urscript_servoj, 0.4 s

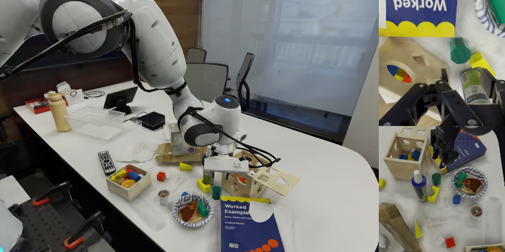R joints -36 51 13 -102 7 159 -69, 627 -240 125, 21 14 -97, -54 84 1, 47. Camera 39 -579 669, 69 57 -44, 63 -77 -1
servoj([-0.6306, 0.8978, 0.2300, -1.7773, 0.1265, 2.7770, -1.2054])
rq_move(119)

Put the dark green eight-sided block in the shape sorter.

servoj([-0.6504, 0.9407, 0.2490, -1.7822, 0.1154, 2.8221, -1.2605])
rq_move(118)
